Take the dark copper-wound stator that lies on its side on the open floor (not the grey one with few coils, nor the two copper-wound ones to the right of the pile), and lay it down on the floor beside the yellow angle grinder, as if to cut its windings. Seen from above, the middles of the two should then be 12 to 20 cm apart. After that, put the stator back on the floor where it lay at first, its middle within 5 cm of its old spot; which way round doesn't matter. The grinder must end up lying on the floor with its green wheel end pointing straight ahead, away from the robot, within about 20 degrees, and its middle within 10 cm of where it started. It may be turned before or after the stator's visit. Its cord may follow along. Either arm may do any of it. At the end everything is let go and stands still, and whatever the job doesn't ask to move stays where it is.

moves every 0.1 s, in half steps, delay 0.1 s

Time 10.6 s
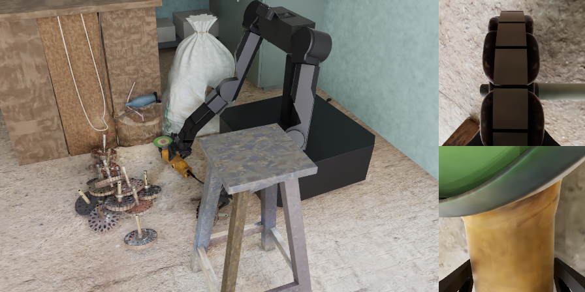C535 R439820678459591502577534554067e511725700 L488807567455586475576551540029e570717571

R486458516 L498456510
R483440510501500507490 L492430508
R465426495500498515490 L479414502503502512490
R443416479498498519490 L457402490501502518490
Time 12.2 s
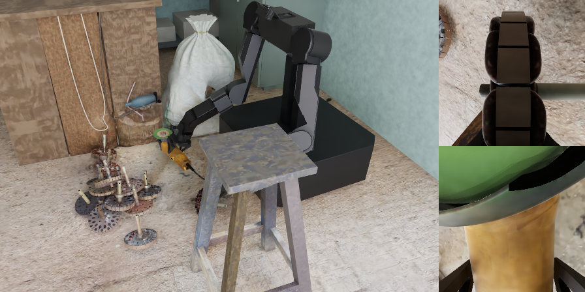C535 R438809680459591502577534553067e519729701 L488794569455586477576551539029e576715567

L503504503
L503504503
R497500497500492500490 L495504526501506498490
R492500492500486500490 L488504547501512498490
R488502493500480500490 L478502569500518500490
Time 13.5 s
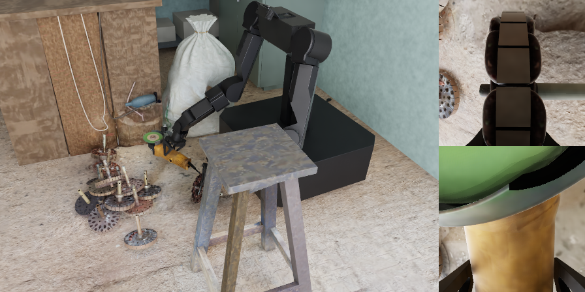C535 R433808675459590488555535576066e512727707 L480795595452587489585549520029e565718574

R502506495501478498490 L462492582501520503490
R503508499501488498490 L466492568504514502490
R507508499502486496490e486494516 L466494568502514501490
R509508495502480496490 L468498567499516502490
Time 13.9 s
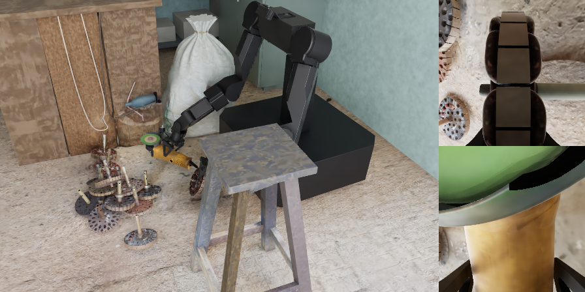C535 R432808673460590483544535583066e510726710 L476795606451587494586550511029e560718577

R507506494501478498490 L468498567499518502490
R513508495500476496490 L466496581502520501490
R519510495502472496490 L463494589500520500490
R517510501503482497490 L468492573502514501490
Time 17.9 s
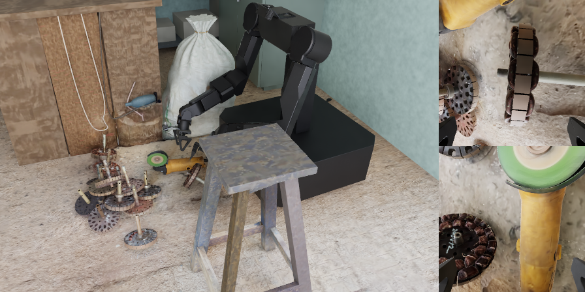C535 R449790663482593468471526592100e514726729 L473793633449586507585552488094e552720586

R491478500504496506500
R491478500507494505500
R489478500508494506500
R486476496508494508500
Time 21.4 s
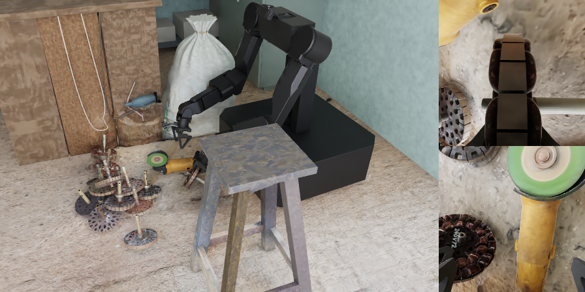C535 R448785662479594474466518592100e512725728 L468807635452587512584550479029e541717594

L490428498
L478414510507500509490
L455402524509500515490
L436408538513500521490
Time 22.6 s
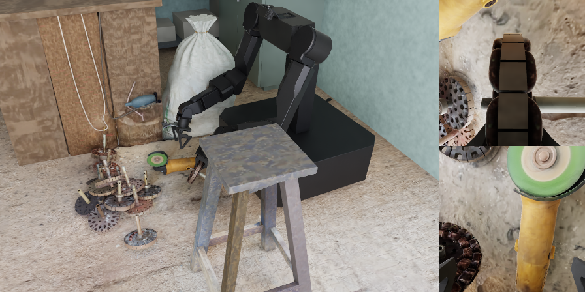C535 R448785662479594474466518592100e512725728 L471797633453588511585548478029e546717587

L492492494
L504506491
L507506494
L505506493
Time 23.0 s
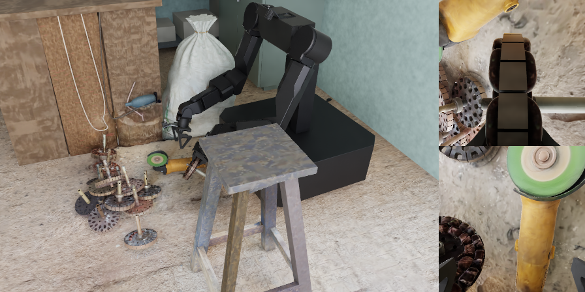C535 R448785662479594474466518592100e512725728 L468794634451586512583551479029e545716587

L505506493
L510506472499492497490
L515504450499484497490
L522504429500478500490
L527502429502478501490
L530504432500478500490
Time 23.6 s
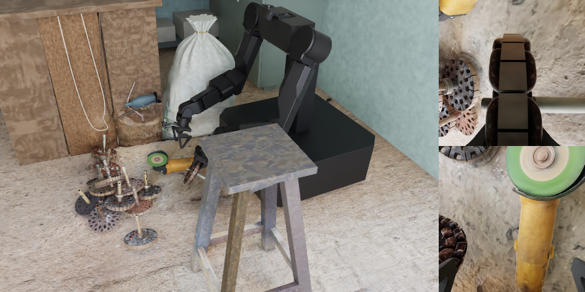C535 R448785662478594474466518592100e512725729 L470794621450587504586550489029e550717582

L526500441502480501490
L521492448504480502490
L518490443504478502490
L512492464501488503490
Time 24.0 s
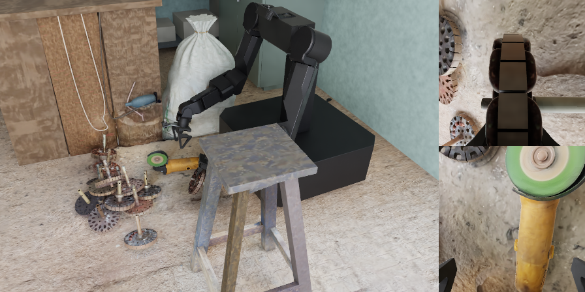C535 R448785662478594474466518592100e512725729 L475795610451587498587549501029e557717578

L516496454499486502490
L521498448502482501490
L525498432502478501490
L519498452499486502490
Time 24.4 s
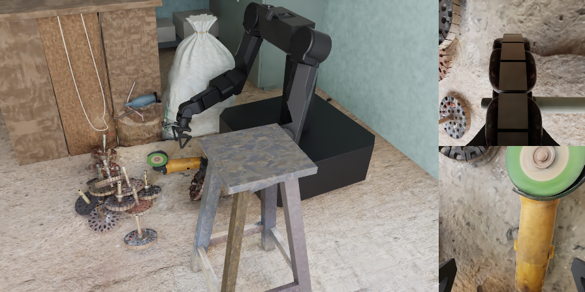C535 R448785662478594474466518592100e512725729 L477794600451587493586550514029e562717574

L520498443497484501490
L524498436500480500490
L523498438502480501490
L523496432499480502490
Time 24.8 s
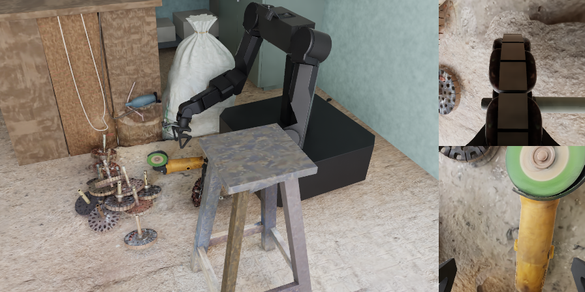C535 R448785662478594474466518592100e512725729 L480795590452587487584550523029e567717572

L525498428500478500490
L523500438498484499490
L524506434496484498490
L528514431498480499490
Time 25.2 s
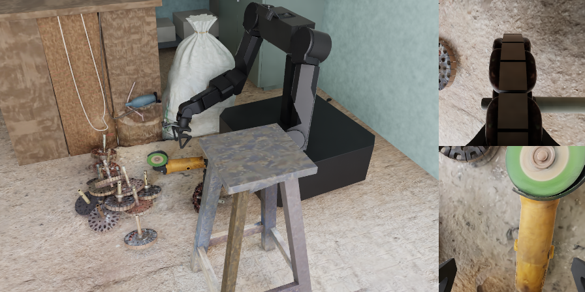C535 R448785662478594474466518592100e512725729 L482794580453586481579551533029e570717570

L531532435499482497490
L535550441496486494490
L534556456495490491490
L526554470497494492490
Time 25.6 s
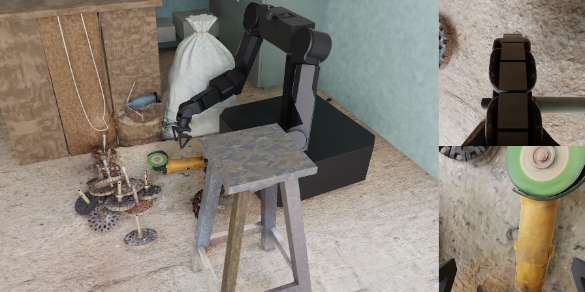C535 R448785662478594474466518592100e512725729 L485799570455586476575552541029e571717570

L514540489
L505528498
L499514493
L500506485
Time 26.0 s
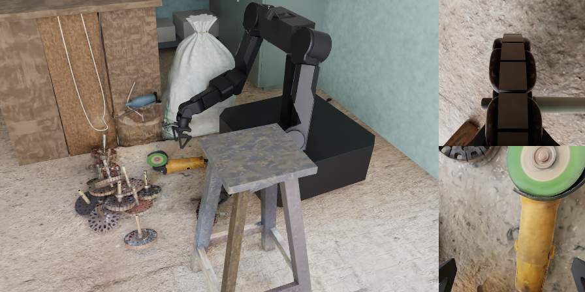C535 R448785662478594474466518592100e512725728 L487805571456587477575550543029e570718572

L503502477495500498540
L502500477494500499540
L503500479495502498540
L519514487496502494540
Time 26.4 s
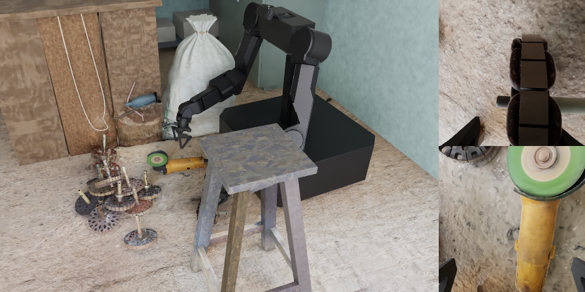C535 R448785662479594474466518592100e512725728 L484804569454585476574552543062e569718572

L536512494497500492526
L546504499498500490512
L566492514500502489500
L579476513500500491500
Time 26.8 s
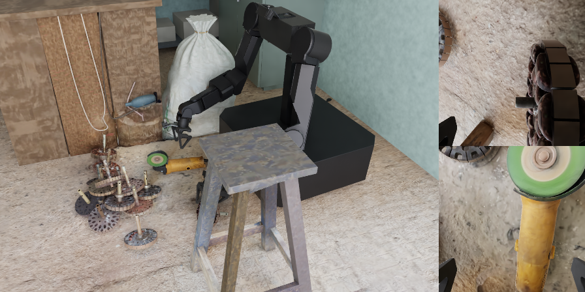C535 R448785662479594474466518592100e512725728 L482799570452584475573554542094e570717571

L579460515501502492500
L572448521501502492500
L557452514501502494500
L551468514501504492500
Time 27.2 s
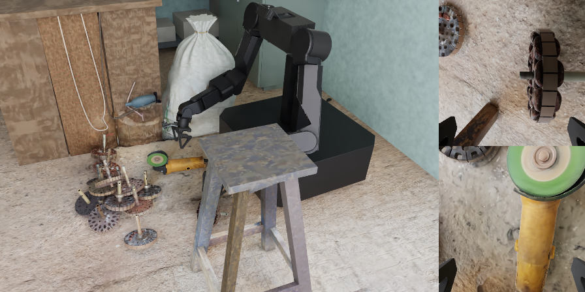C535 R448785662479594474466518592100e512725728 L489784572452584474572555542095e581716567

L550502506500502489500
L547528503501502487500
L552546501500500485500
L552548501500500485500
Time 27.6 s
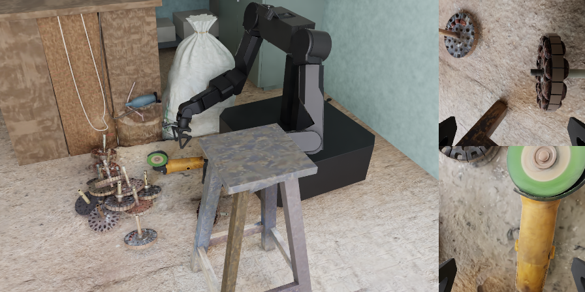C535 R448785662479594474466518592100e512725728 L488776574449583475572556541095e584715565

L552548501500500485500
L552548501500500485500
L541536496499500487500
L522522494500500491500
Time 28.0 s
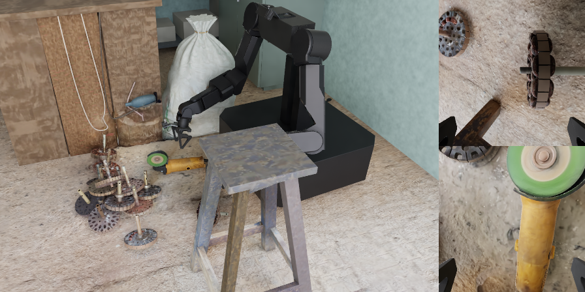C535 R448785662479594474466518592100e512725728 L492779574452584476574554541095e585715565

L512514497
L509510500
L506506501
L504504500
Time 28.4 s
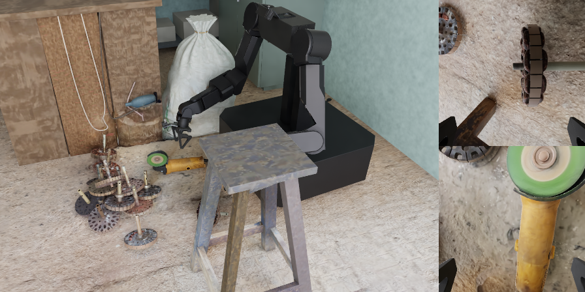C535 R448785662479594474466518592100e512725728 L494781574454585475575552542095e586715565

L504502500
hold
hold
hold
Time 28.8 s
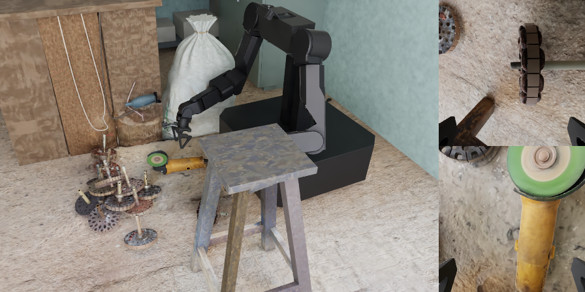C535 R448785662479594474466518592100e512725728 L494782574455586476575551542095e586715565

hold
hold
hold
hold
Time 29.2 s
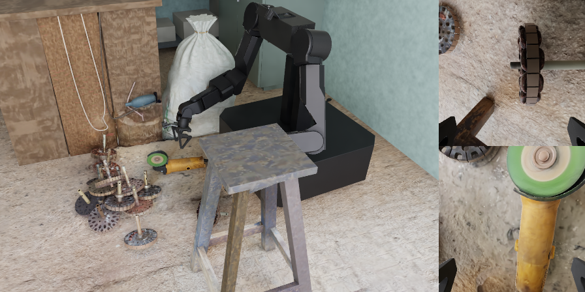C535 R448785662479594474466518592100e512725728 L494782574455586476575551542095e586715565

hold
hold
hold
hold
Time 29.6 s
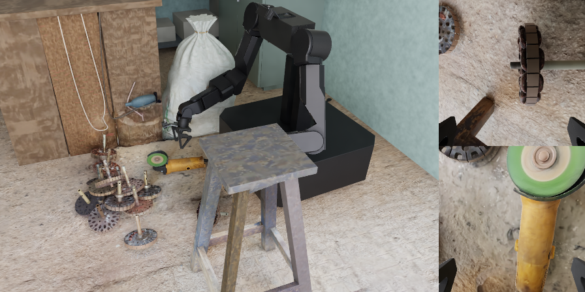C535 R448785662479594474466518592100e512725728 L495782574455586476575551542095e586715565

hold
hold
hold
hold
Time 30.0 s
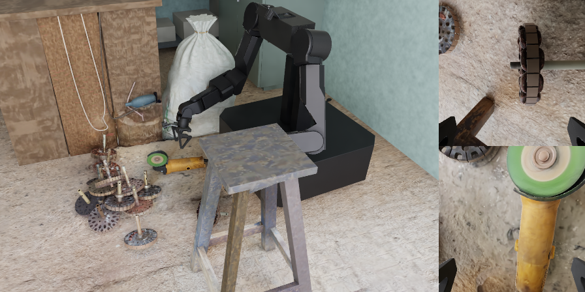C535 R448785662479594474466518592100e512725728 L495782574455586476575551542095e586715565

done
